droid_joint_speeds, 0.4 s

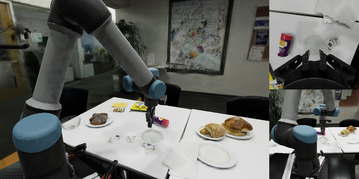R joints -203 -68 117 -139 -90 52, 525 -78 88, -1 0 -100, -97 -26 1, 38. Camera -164 -453 512, 79 55 -28, 57 -82 -2

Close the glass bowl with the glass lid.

[-0.01, 0.08, 0.01, -0.09, 0.00, -0.01, 0.56]
